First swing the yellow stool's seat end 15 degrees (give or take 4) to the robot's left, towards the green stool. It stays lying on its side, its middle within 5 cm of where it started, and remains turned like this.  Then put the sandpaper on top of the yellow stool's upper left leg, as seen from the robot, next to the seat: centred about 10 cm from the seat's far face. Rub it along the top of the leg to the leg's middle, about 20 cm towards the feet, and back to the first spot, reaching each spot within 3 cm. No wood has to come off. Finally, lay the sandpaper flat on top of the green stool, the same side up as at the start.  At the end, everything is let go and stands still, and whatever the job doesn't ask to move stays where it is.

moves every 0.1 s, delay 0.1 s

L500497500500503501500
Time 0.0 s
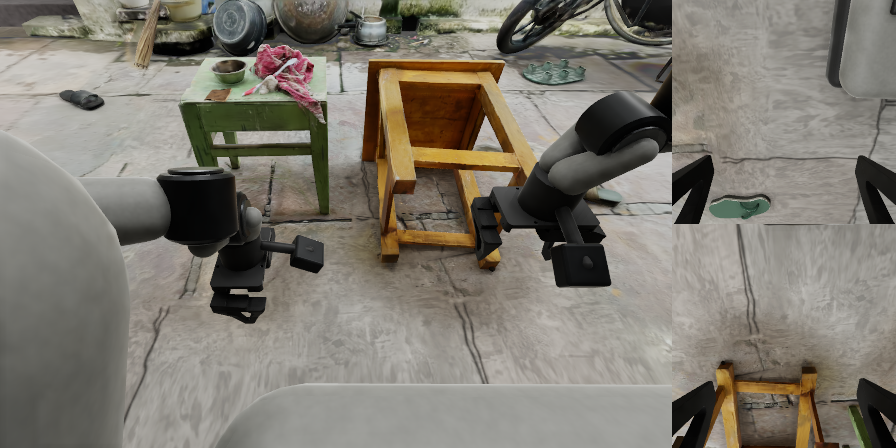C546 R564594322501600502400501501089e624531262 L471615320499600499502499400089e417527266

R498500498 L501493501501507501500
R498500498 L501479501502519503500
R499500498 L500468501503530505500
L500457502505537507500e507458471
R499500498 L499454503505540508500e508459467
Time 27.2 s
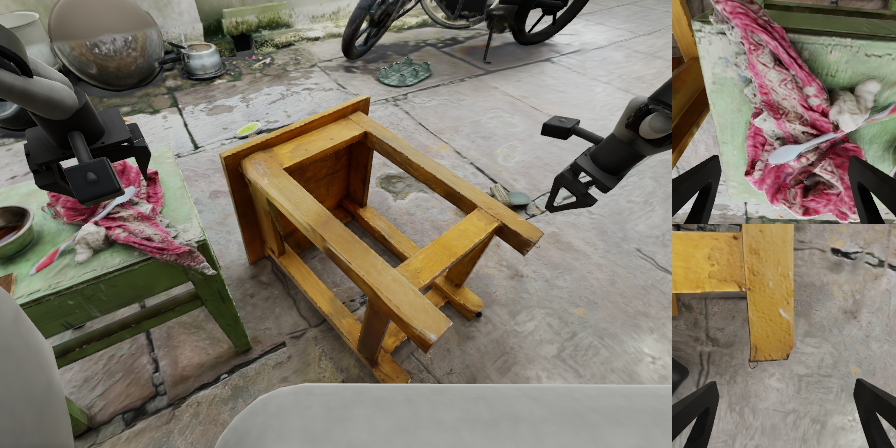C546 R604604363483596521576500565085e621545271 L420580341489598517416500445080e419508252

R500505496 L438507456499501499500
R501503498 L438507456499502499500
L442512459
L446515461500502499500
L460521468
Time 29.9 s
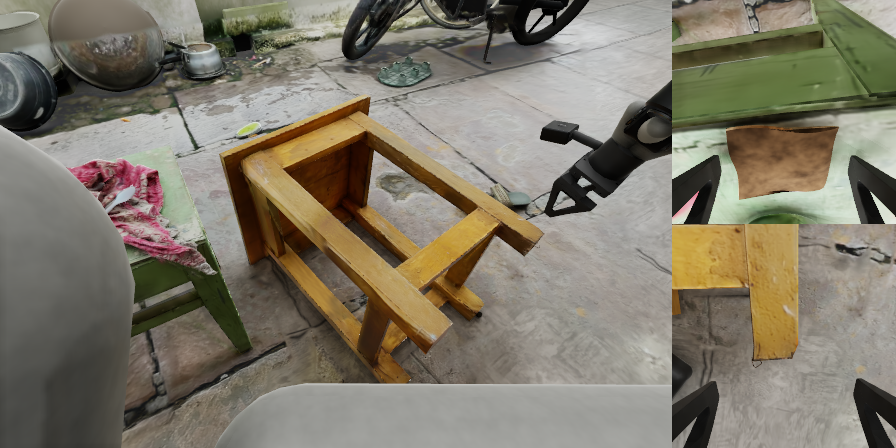C546 R605605362482597519576501565085e621546271 L379606312492598518407499464080e417512246

L500506499500500500494
L500506499499500500490
L500505498499500500494
L501505498499500500492
L502505498499500500495
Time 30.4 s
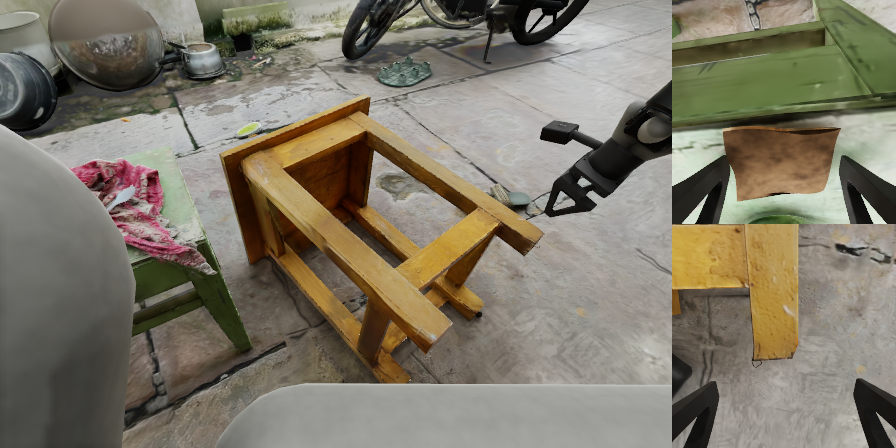C546 R605605362482597519576501565085e621546271 L378606313492598519407500463068e417512247

L502505498499500500491
L503505498499500500494
L502504498498500500483
L502504498498501500485
L502504498499501500486
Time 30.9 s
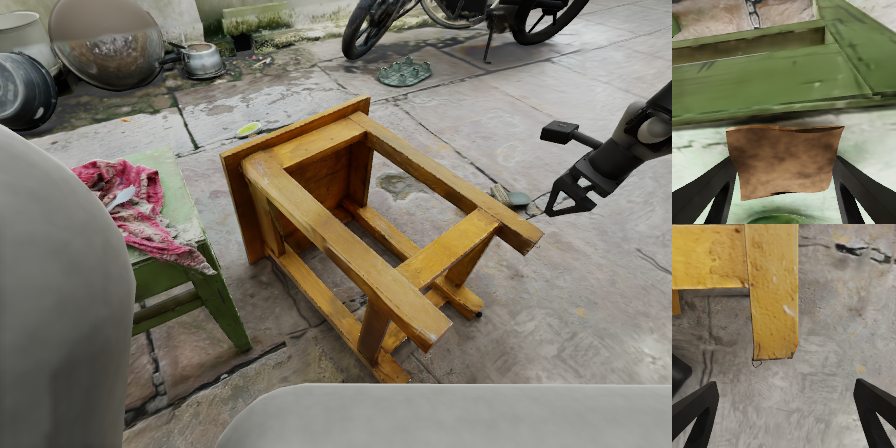C546 R605605362482597519576501565085e621546271 L378606313492598519407500463060e417512247

L503504499499500500486
L502504498498500500486
L502500498
L502495498
L503481499
L502468500
L500470502
L496476503
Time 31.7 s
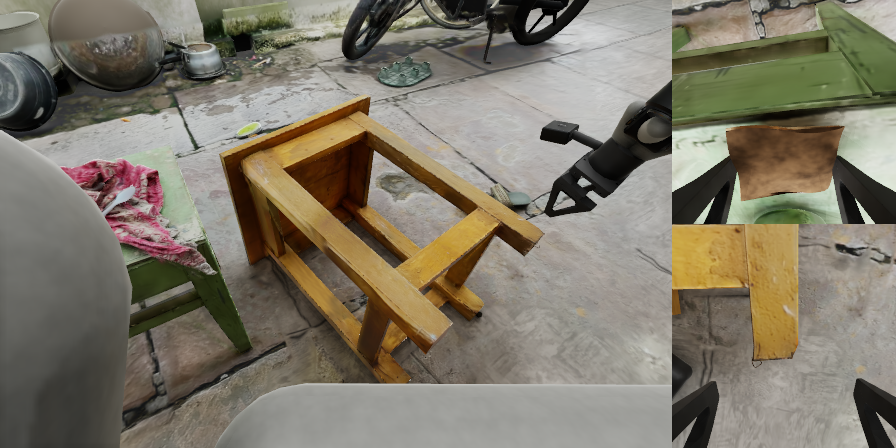C546 R605605362482597519576501565085e621546271 L380602312494598517407501464060e417511246

L498488499
L500493499
L499495500
L500495500
L500496500
L500496500
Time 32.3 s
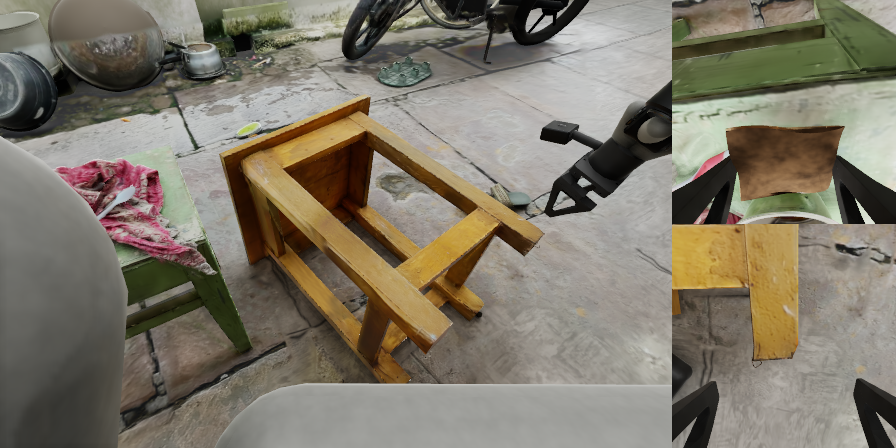C546 R605605362482597519576501565085e621546271 L380598313494598518407501464060e417510245

L499496500
L499498499
hold
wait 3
L500494501
L501488501
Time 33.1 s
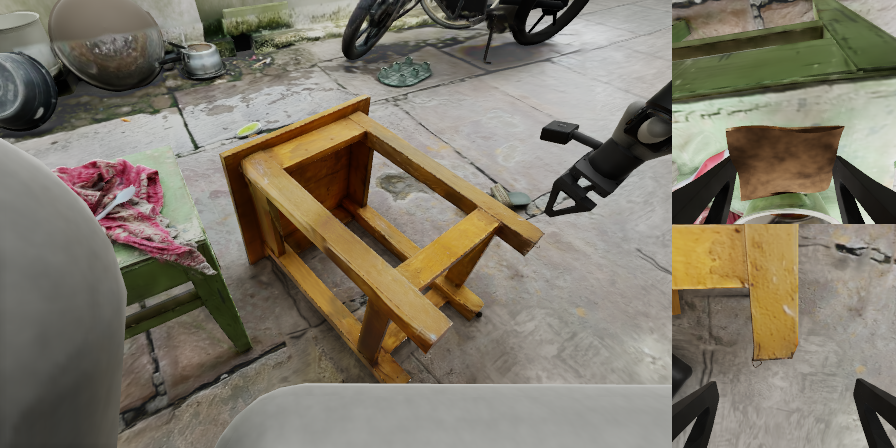C546 R605605362482597519576501565085e621546271 L380597312493598517407500464060e418509244

L508472509501499500490
L514459516
L530464533504497498490
L541478542504496498490
L553494550503497496490
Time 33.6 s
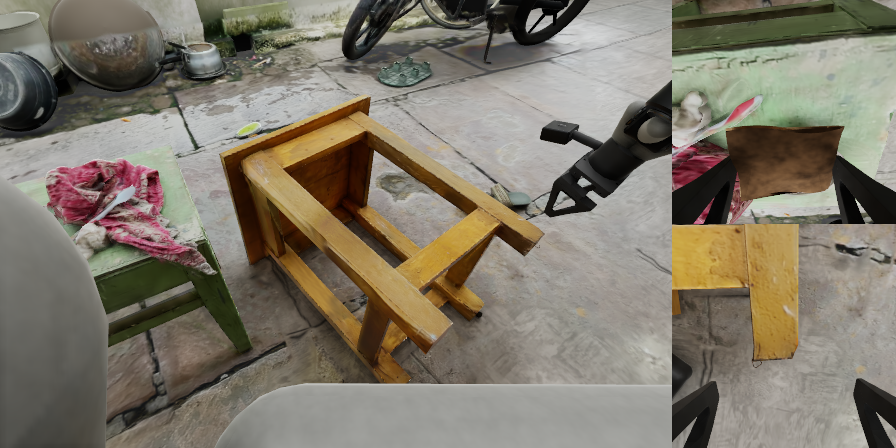C546 R605605362482597519576501565085e621546271 L386582320491598520409500458060e419507243

L556499553503497496490
L555500555504496496490
L553500554504495497490
L554501553504495497490
L554501553503495497490
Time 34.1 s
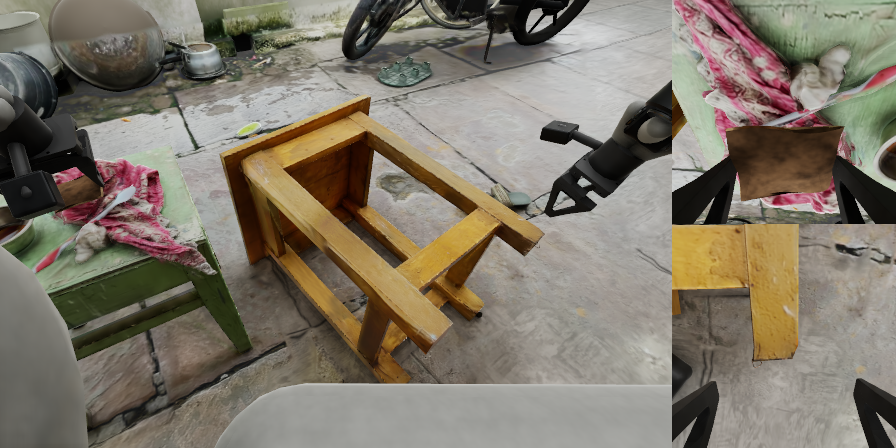C546 R605605362482597519576501565085e621546271 L411582345495597524413508451060e419510255

L556501553503496497490
L556501554503496496490
L554499554504495496490
L554501553504494496490
L555510552503495496490
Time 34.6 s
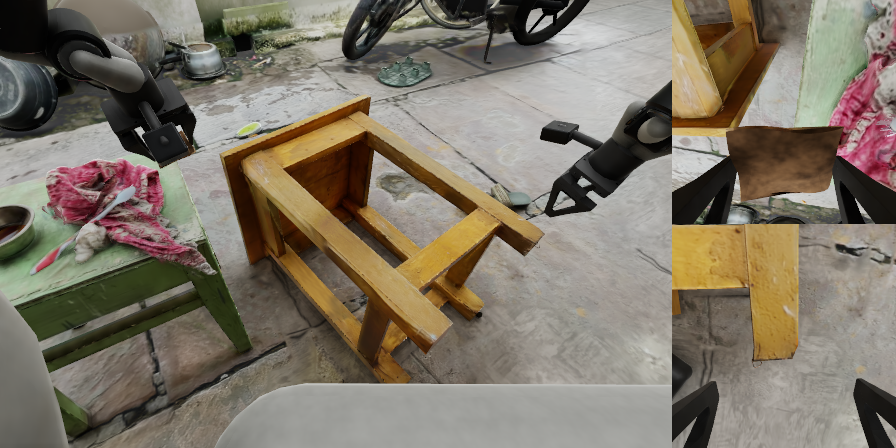C546 R605605362482597519576501565085e621546271 L437581371497595530418515445060e424516273

L556518552502495496490
L552538546502495497490
L549553541502496497490e528543541
L534561528501497497490e523543531
L524565516500498497490
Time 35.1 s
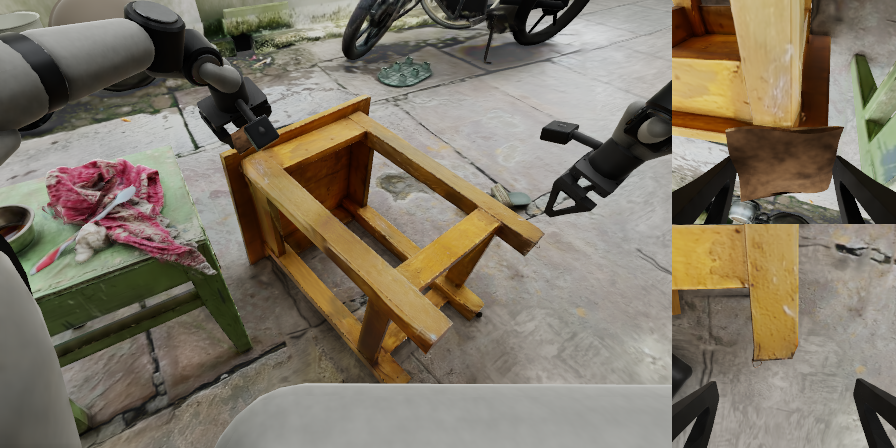C546 R605605362482597519576501565085e621546271 L460594394498594535423521439060e435528292

L513547507
L503533503
L501518502
L500509503
L501506503
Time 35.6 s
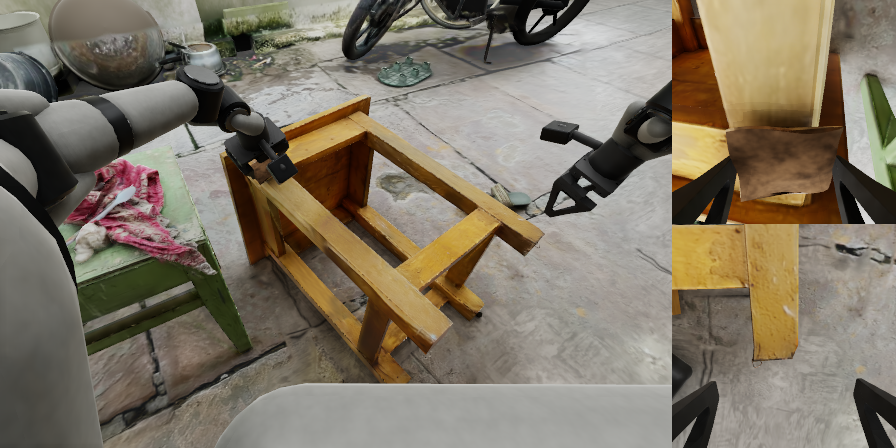C546 R605605362482597519576501565085e621546271 L464612396498594534424521438060e440539298

L502506503
L501507502
L500505502
L500503502
L501503502
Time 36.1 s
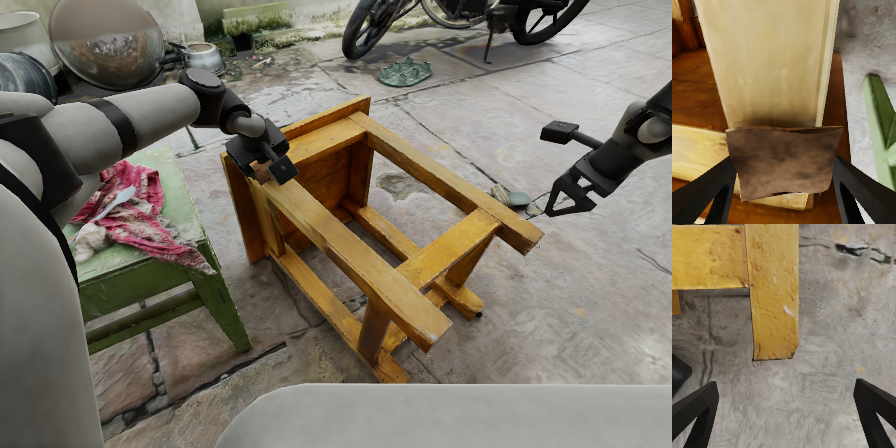C546 R605605362482597519576501565085e621546271 L464613397498594534424521439060e440540298

L501504501
L501504501
L501503501
L501503500
L501504500
L501503500
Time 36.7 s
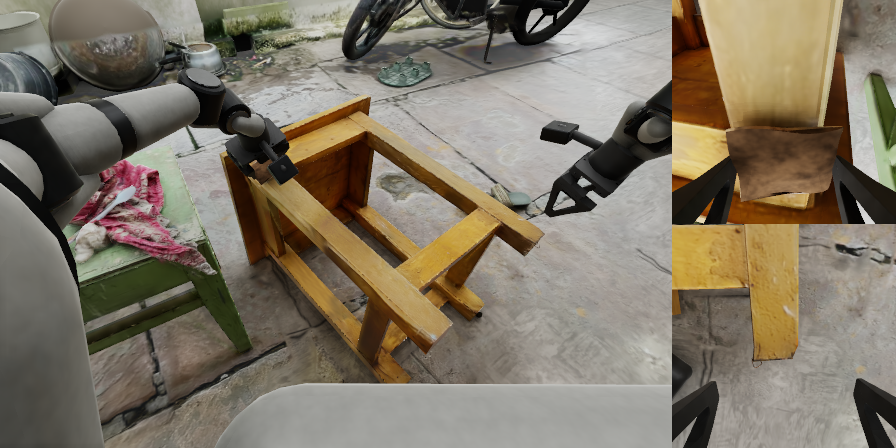C546 R605605362482597519576501565085e621546271 L464612397499594535424522438060e440540298

L501502500
L500502500
L500502500
L500502499
L500502499
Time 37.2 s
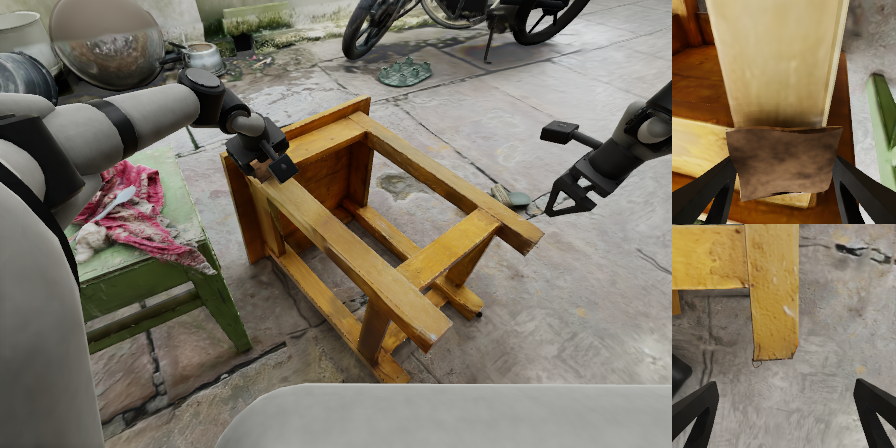C546 R605605362482597519576501565085e621546271 L464612398499593536425523438060e441540298

L500502499
L500502499
L500502499
L500502499
L500498499
L500495499
L500496499
L498496500
L497496501
L497496501
L497498500
L497499500
L499501498
L500504497
L506503490
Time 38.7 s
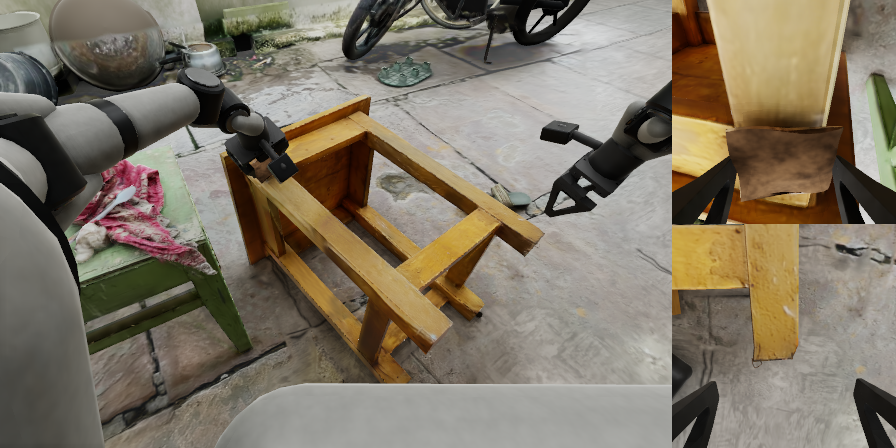C546 R605605362482597519576501565085e621546271 L464612398499593536425523438060e440540298

L513505484
L517506477
L520505475
L522505473497502499490
L500500500500500500490
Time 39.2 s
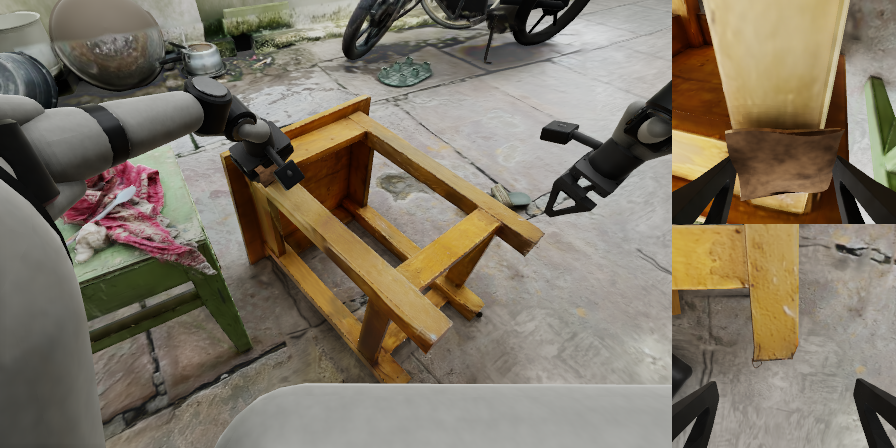C546 R605605362482597519576501565085e621546271 L467613394498592538426524437060e437539296

L500500500500500500490 B500500500
L493500503501497500490
L506502492
L500498498
L502496498
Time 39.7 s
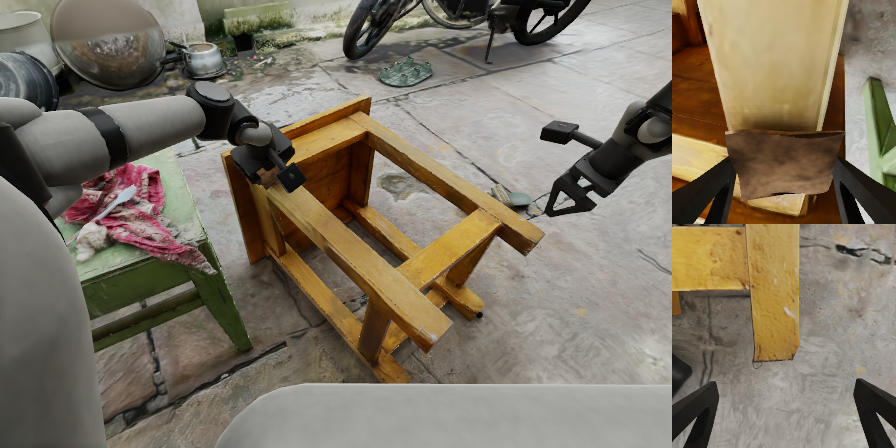C546 R605605362482597519576501565085e621546271 L467613394497592539427524437060e437539295

L502494498
L503492499
L501490499
L500492499
L500493499
L500494500
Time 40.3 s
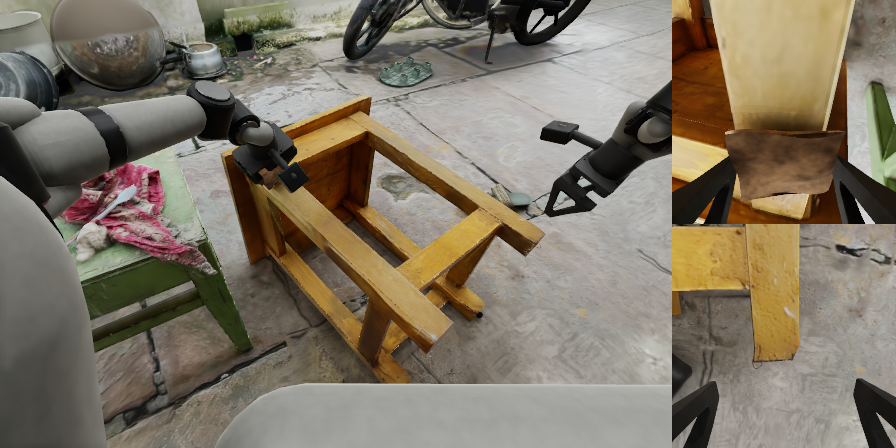C546 R605605362482597519576501565085e621546271 L468613393499592538427525437060e436539295

L499494500
L499494500
L499494500
L499495500
L499497499
hold
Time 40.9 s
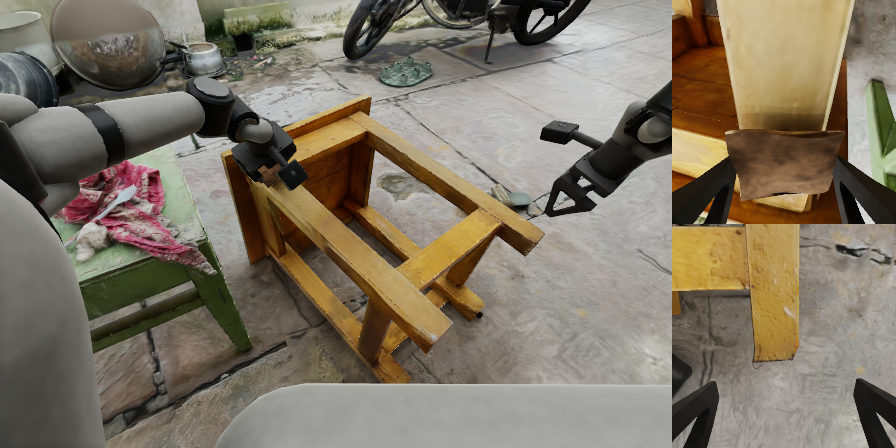C546 R605605362482597519576501565085e621546271 L468612393499592539427525437060e436538295

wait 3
L500501500
L500502500
L500505500
L500507501
L500508501
L497509501
L499509500
L501507501
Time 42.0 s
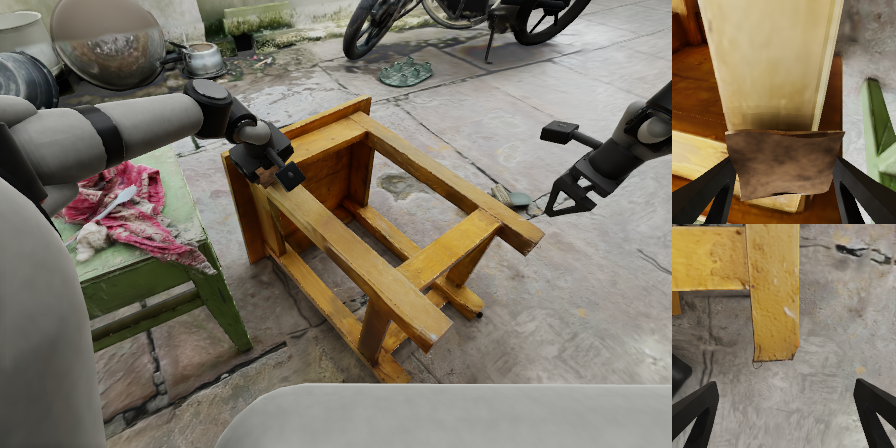C546 R605605362482597519576501565085e621546271 L466613393497593538427524436060e436538295

L502504502
L502504502
L502504501
L502504501
L502503501
L502503501
L501503501
L501503500
L501503500
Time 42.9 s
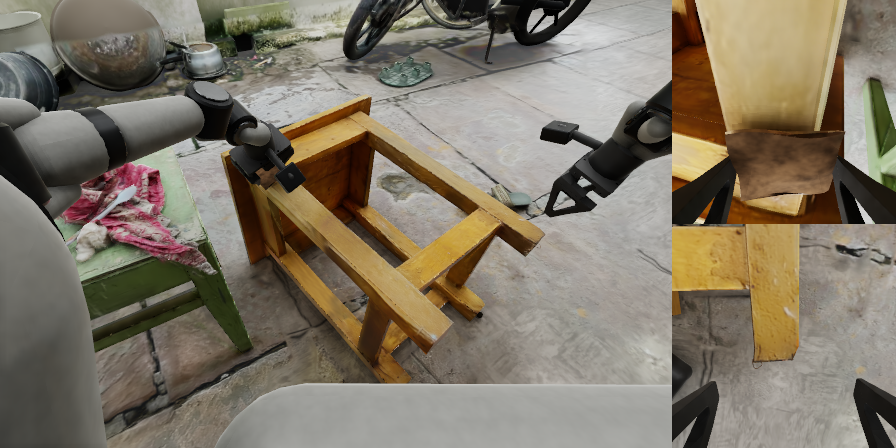C546 R605605362482597519576501565085e621546271 L467613394498592539427525436060e436539295

L501503499
L501503499
L501503499
L501504499
L501499499
L501494499
L501494498498501500490
L499495499497502500490
L500496499497502500490
L500497499497502500490
L500497499
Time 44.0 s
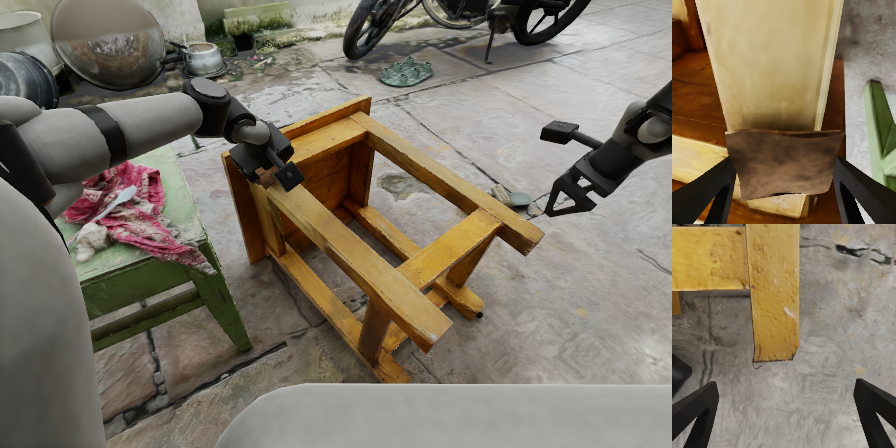C546 R605605362482597519576501565085e621546271 L467613394499593537425524438060e437539295

L500499499
L501500498
L502502497
L508502490
L513504483
L518504477
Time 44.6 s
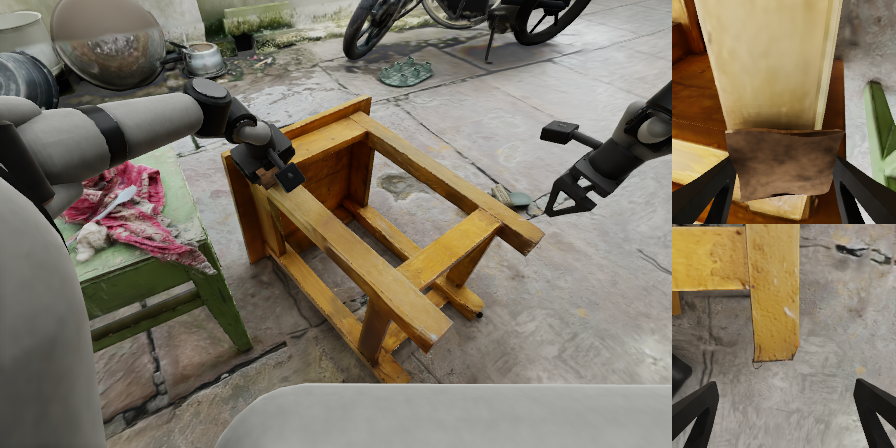C546 R605605362482597519576501565085e621546271 L468613392499593537425524438060e437539295

L519504475
L520504474
L519504474497500501490
L519504473497500501490
L519503473
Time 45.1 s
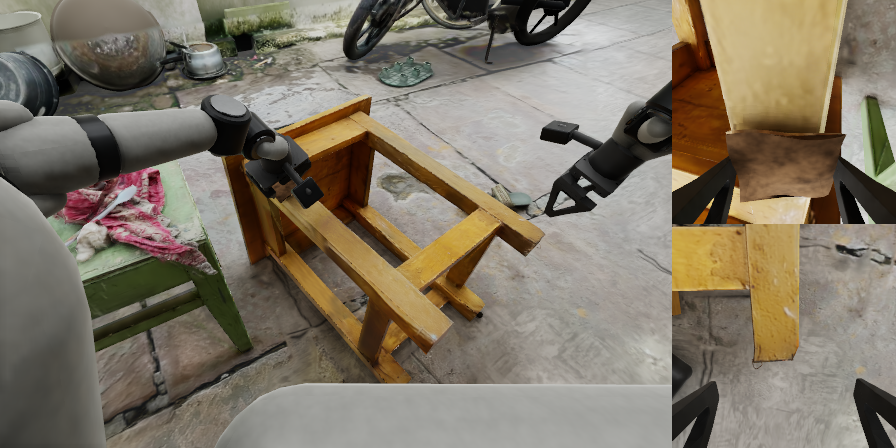C546 R605605362482597519576501565085e621546271 L476614384499593537425524438060e433537292

L500500500500500500490
L500500500500500500490
L489499512501497500490
L487500510
L492498506
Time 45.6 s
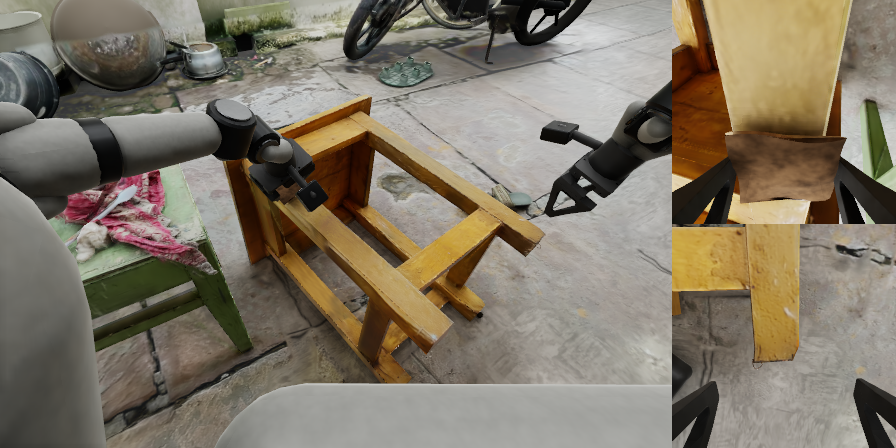C546 R605605362482597519576501565085e621546271 L477615383499593538426525437060e433537292

L495497504
L494496502
L496494501
L497492501
L498490500
L497491500
L498493500
L499493500
L499493500
L499493500
L499493501
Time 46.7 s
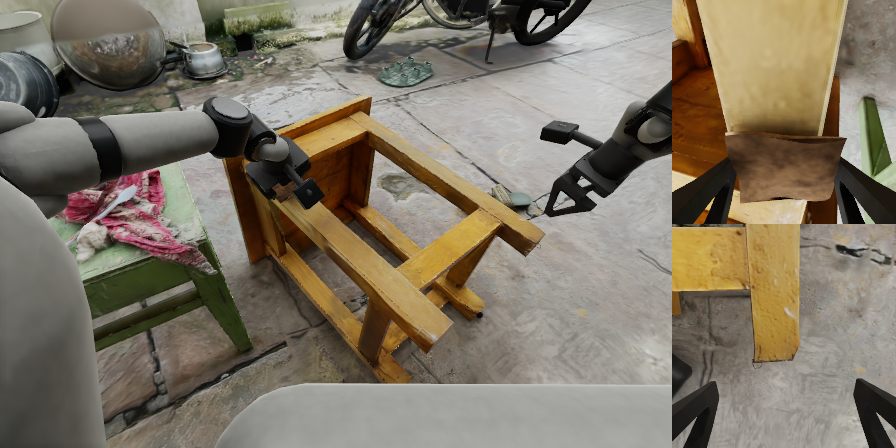C546 R605605362482597519576501565085e621546271 L476615384499593537426524437060e434537292

L499495500
L499497500
hold
hold
hold
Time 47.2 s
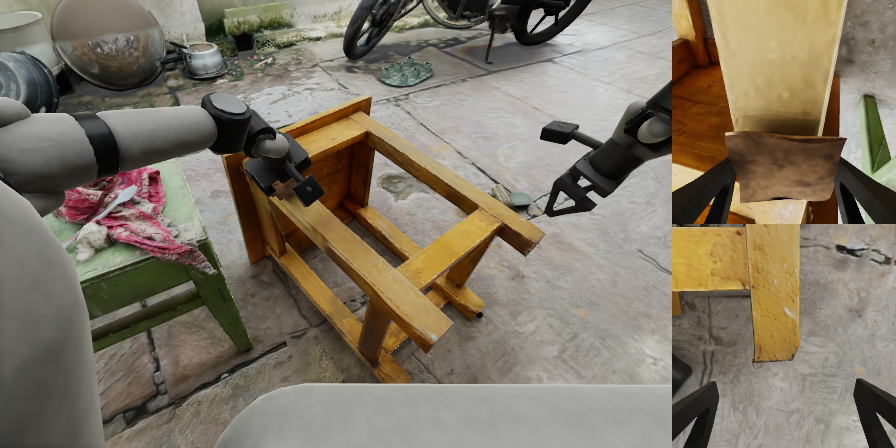C546 R605605362482597519576501565085e621546271 L476613384498593537426524437060e433536292

L500501500
L500502499
L501504498
L502507498
L502508498
L502508498
L501509497
L502508498
L502504500
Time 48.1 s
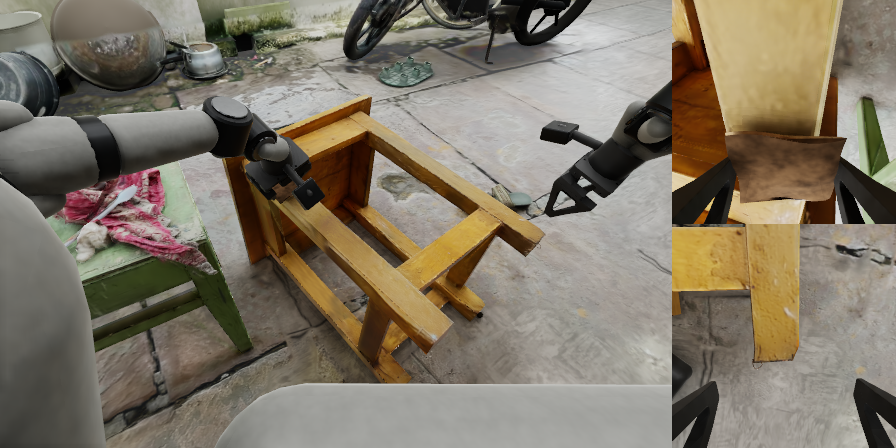C546 R605605362482597519576501565085e621546271 L476615383498593537426523437060e433537292

L502503501
L501503500
L501502500
L502502500
L502502500
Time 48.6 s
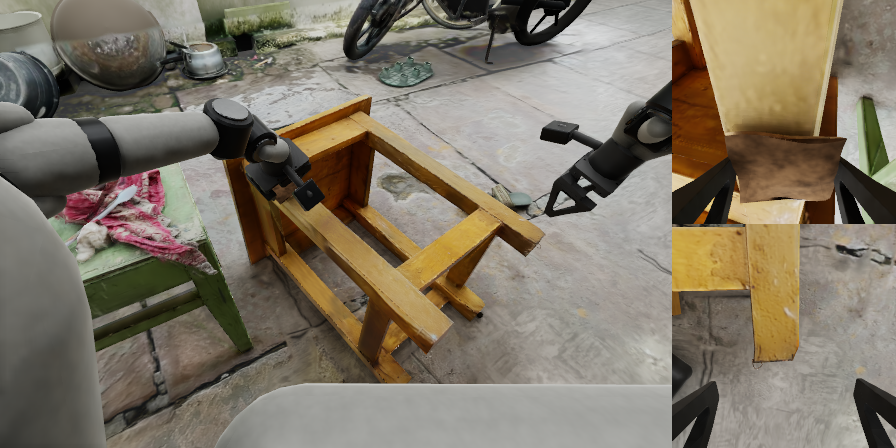C546 R605605362482597519576501565085e621546271 L476615383498593537426524437060e433537291

L500502499
L500502499
L500502499
L500502499
L500502499
L499502500
L500502499
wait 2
L500498499
L500493500
L500494499499501499490
L500495500498502499490
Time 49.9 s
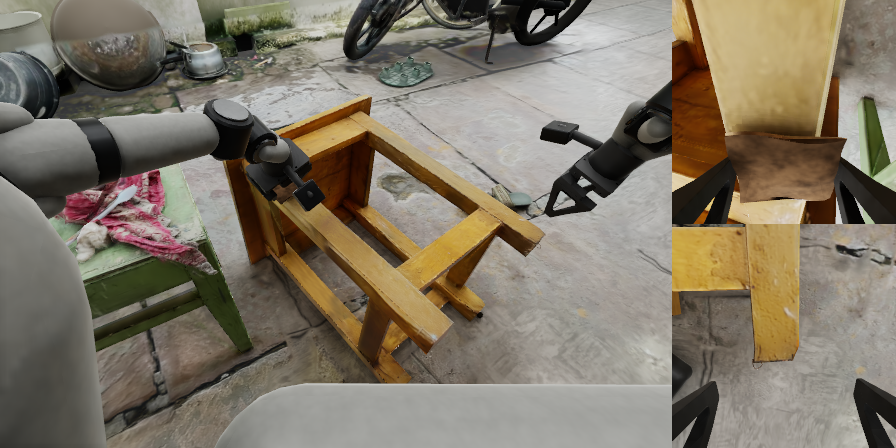C546 R605605362482597519576501565085e621546271 L476615383498593538426524437060e433537291

L500496500
L499496500498501500490
L499497501
L499498501
L498500500
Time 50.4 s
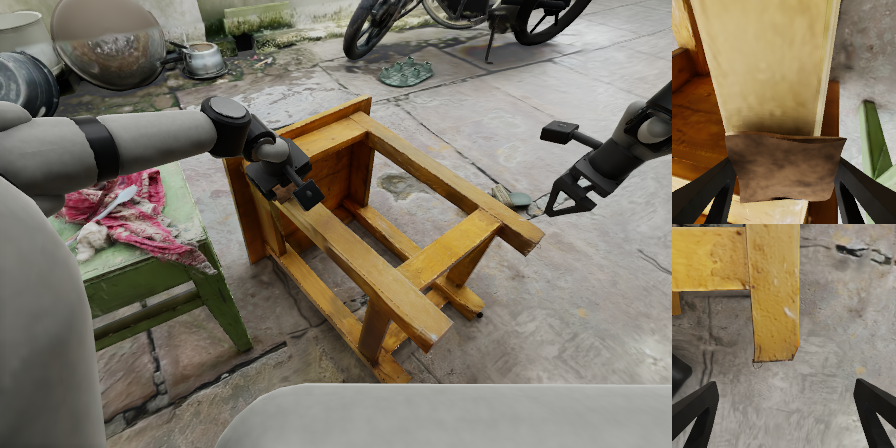C546 R605605362482597519576501565085e621546271 L476615383500593536425524438060e433537291

L500502498
L506502493
L512503486
L517503479
L519503477
L520503475
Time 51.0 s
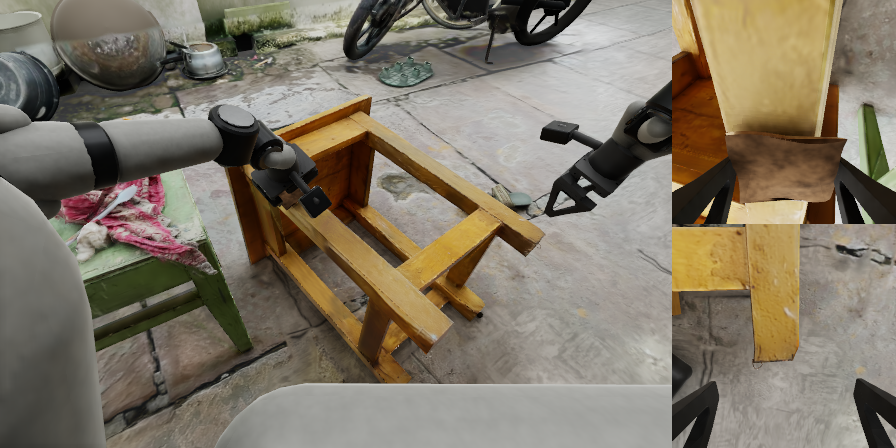C546 R605605362482597519576501565085e621546271 L480616378500593537426525438060e432536290

L519503475
L518503475
L517503476
L518503476
L519503476
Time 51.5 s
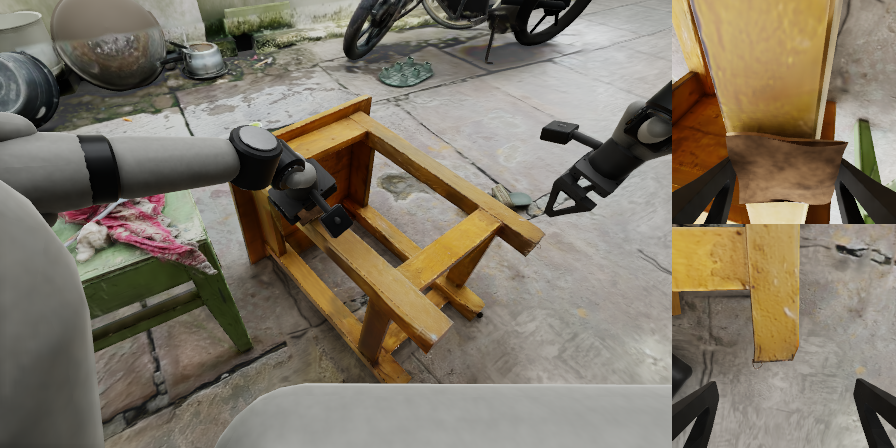C546 R605605362482597519576501565085e621546271 L489617368500593537426525438060e431536289

L517502479
L515502481
L510501487
L507500491
L502499497
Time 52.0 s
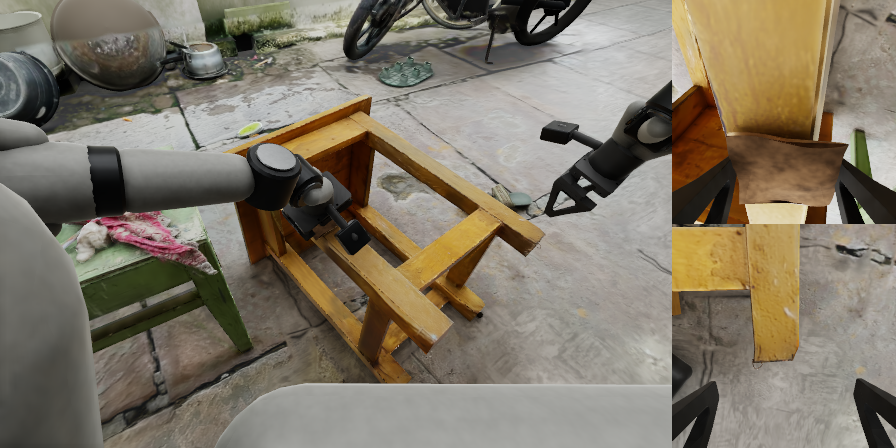C546 R605605362482597519576501565085e621546271 L495618361500593537426525438060e431536288

L500499499
L494498506
L489497513
L482498519
L481498521
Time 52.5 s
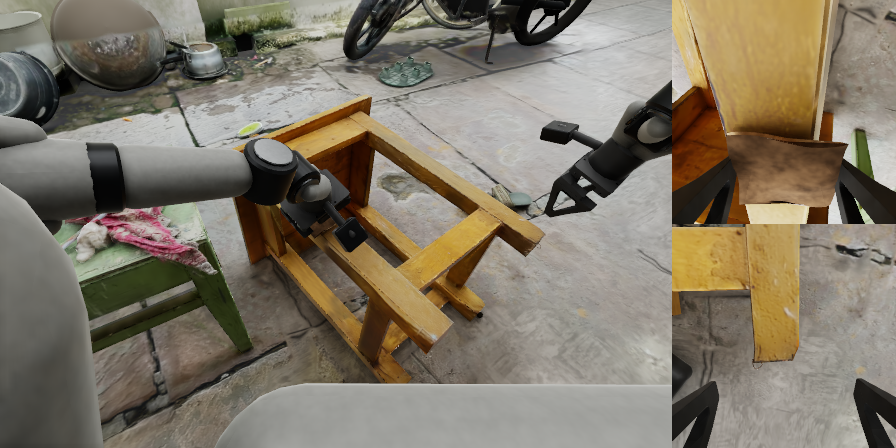C546 R605605362482597519576501565085e621546271 L493617363500593536425524438060e431536289

L482498521
L483498521
L482498521
L485498520
L484498520
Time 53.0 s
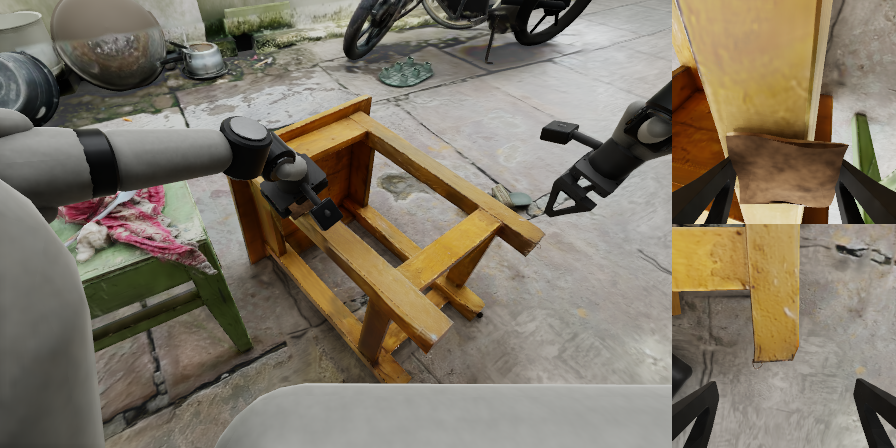C546 R605605362482597519576501565085e621546271 L483617374499594535425523438060e432536289

L484498521
L483498521
L484498521
L485498521
L484498521
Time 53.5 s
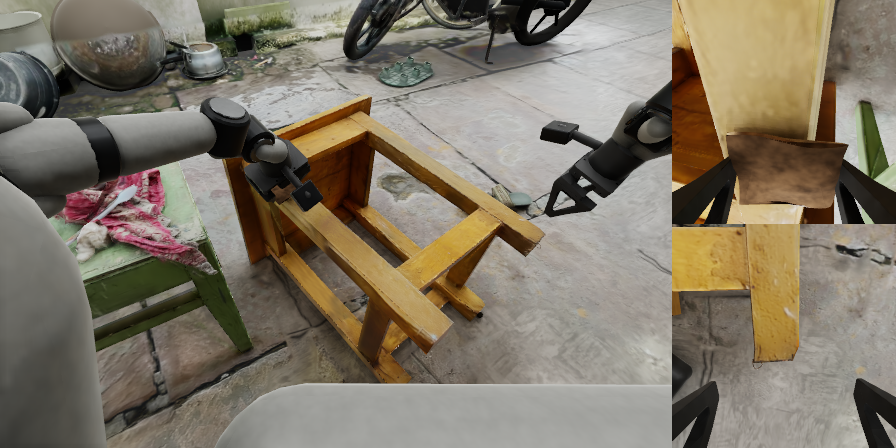C546 R605605362482597519576501565085e621546271 L475616384499594535426523437060e434537292

L484498521
L484498520
L485498520
L487498520
L491499516
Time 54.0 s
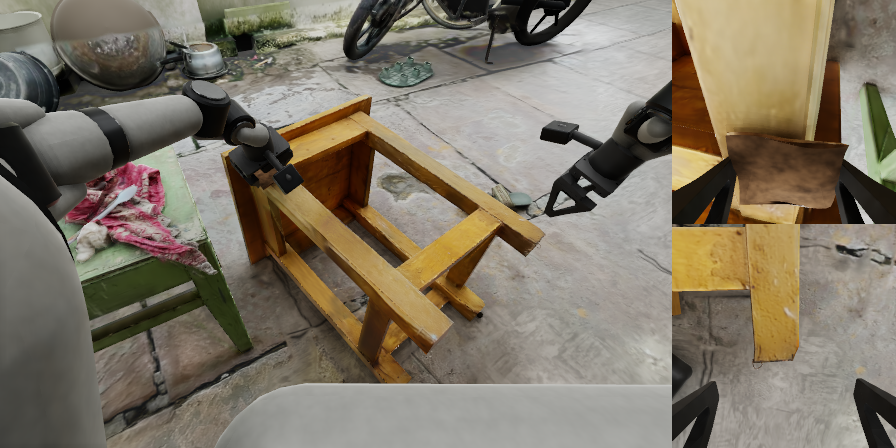C546 R605605362482597519576501565085e621546271 L465615394499594535426523437060e438540296

L494499511
L499500505
L501500502
L502492500
L503485500
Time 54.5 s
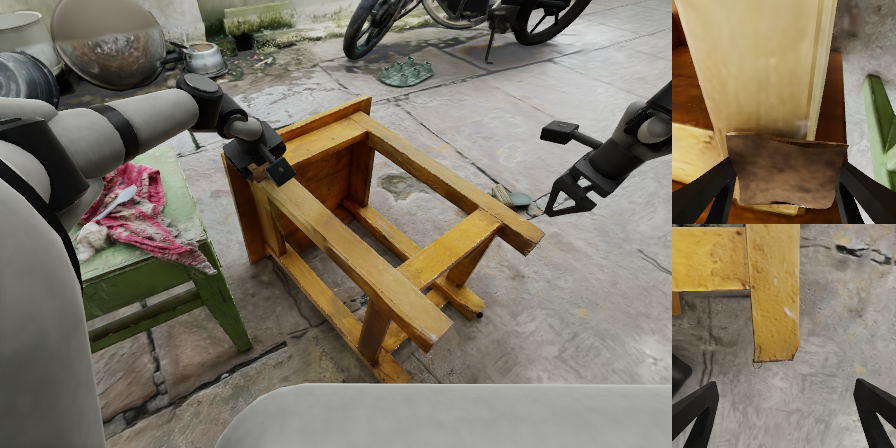C546 R605605362482597519576501565085e621546271 L462615398499594535426523437060e441540298

L502477499
L502470499
L497477500
L497489500
L500497499
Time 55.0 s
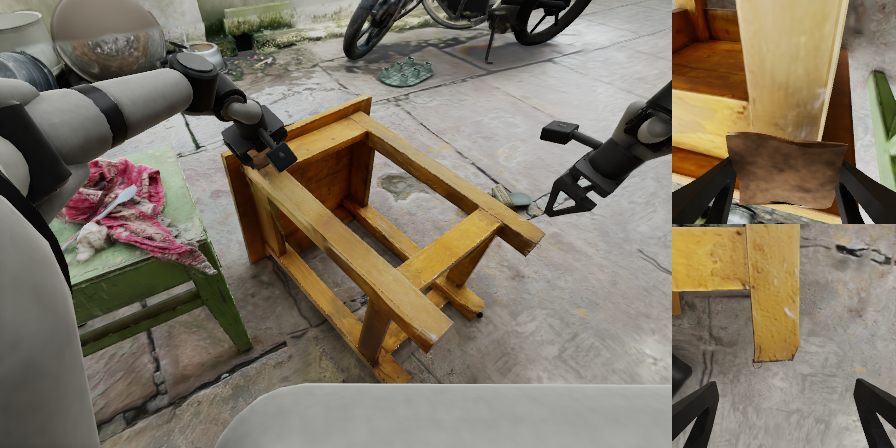C546 R605605362482597519576501565085e621546271 L464606398500593536426525438060e440537298

L501498498
L501498498
L501498498
hold
hold
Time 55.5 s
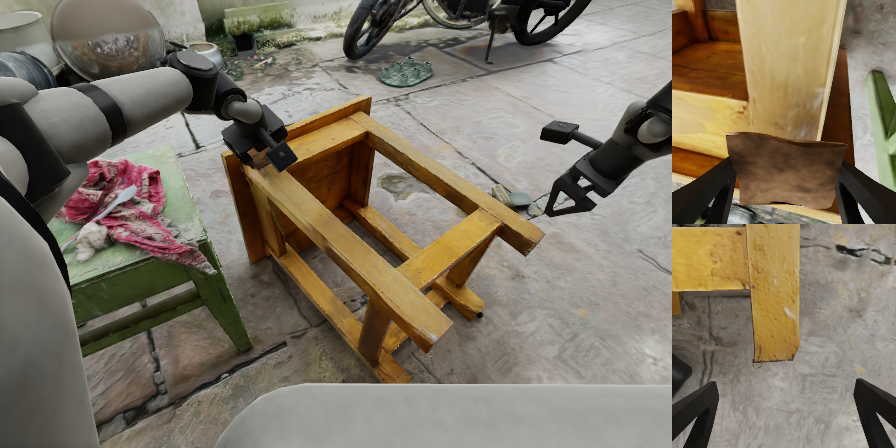C546 R605605362482597519576501565085e621546271 L464606398500593536425524438060e440537298

hold
hold
L500494500
L500489500
L495466497
L490446493500500500490
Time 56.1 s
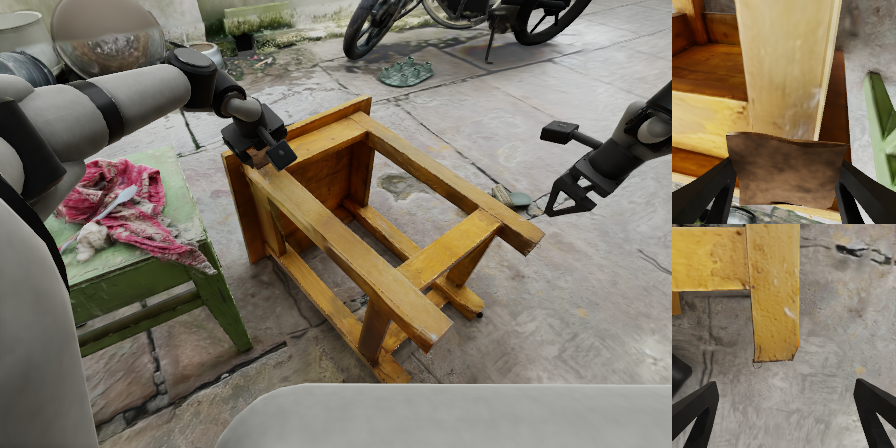C546 R605605362482597519576501565085e621546271 L464604397501594534425523438060e438535296

L473439481500500501490
L459445471499499502490
L445468459498498504490
L440487454497497504490
L442499450496498502490
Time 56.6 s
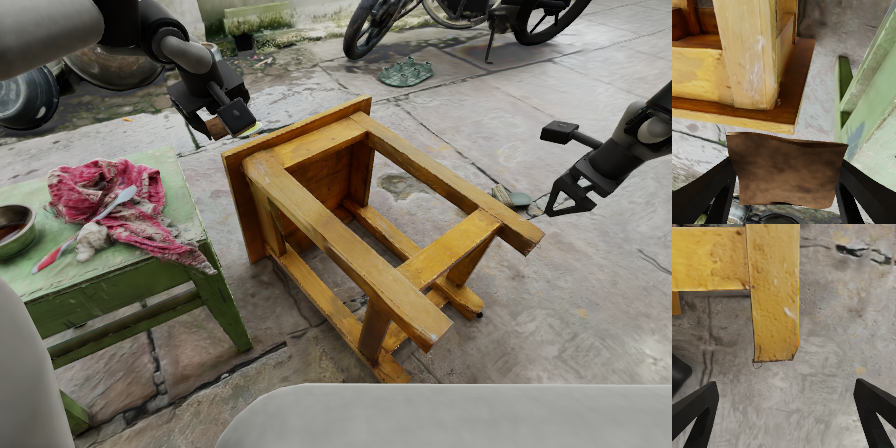C546 R605605362482597519576501565085e621546271 L449582383498595531424519437060e429520283

L443497452498498501490
L444495453498498502490
L445494453498499502490
L447496453498499502490
L446497452498498502490
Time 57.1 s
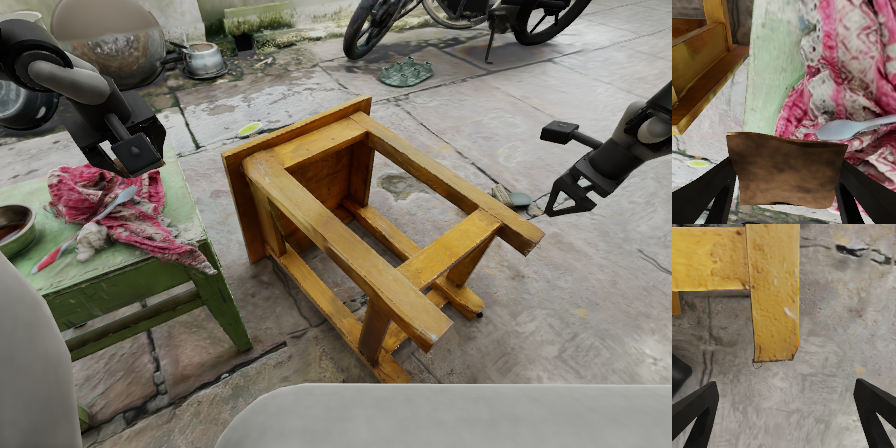C546 R605605362482597519576501565085e621546271 L422583357494597523425511435060e420513263

L445497452498498502490
L445497452498499502490
L444500452498498502490
L442503451497497502490
L446515451497498502490
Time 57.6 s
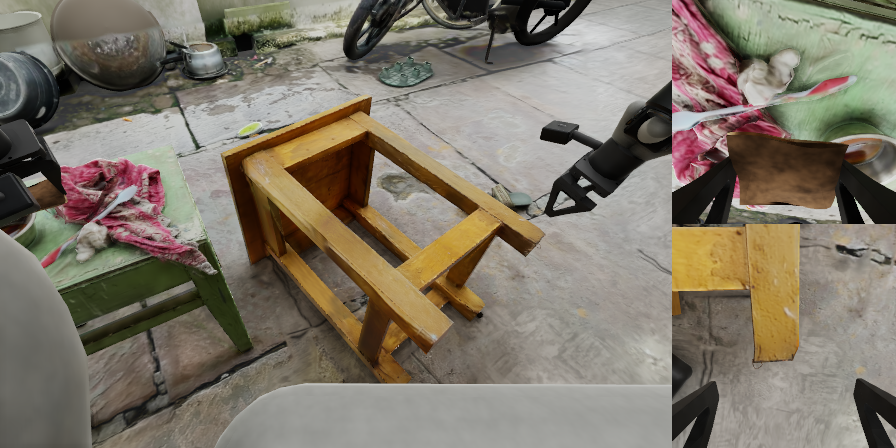C546 R605605362482597519576501565085e621546271 L396582333490598519425505434060e419508248

L449524454497498502490
L464531464497499501490
L474533474
L488528489
L493524498
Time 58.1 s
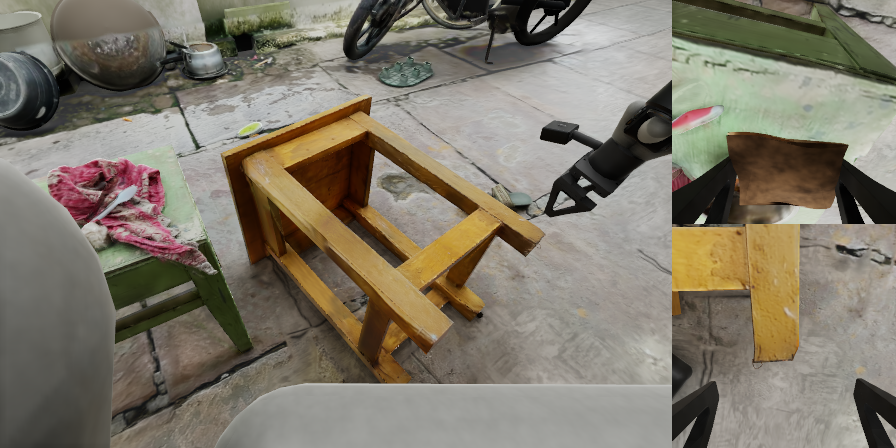C546 R605605362482597519576501565085e621546271 L377594314487598513426499433060e418509244

L497519502
L499518503
L499517502
L499517502
L498512502
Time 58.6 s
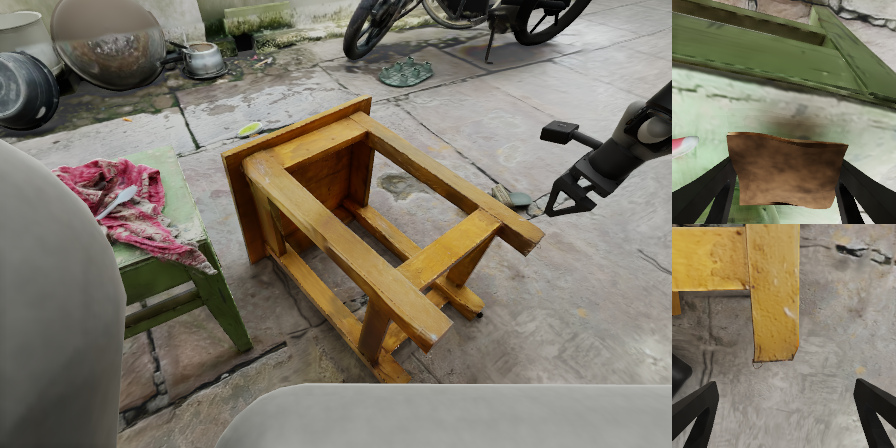C546 R605605362482597519576501565085e621546271 L376603314487598513426499433060e417511247

L498508503
L498503503
L498501503
L498500503501500500517
L498500503501500500517
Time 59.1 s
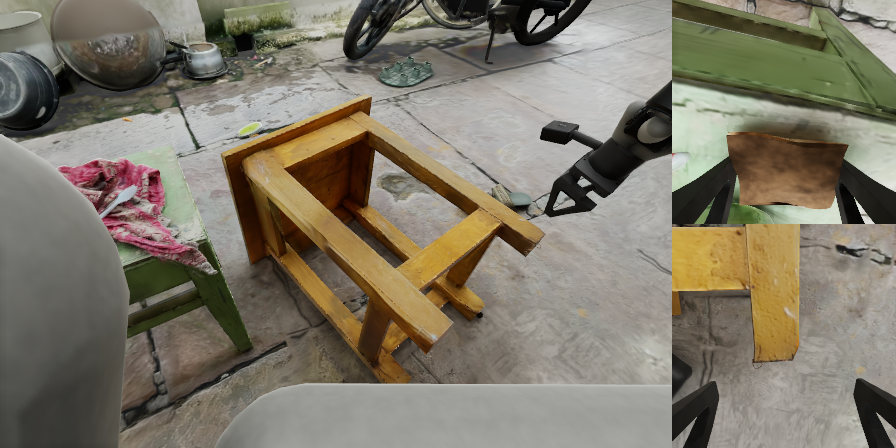C546 R605605362482597519576501565085e621546271 L376605314487598513426499433061e417512248

L499501502501500500514
L499501502
L499500502
hold
hold
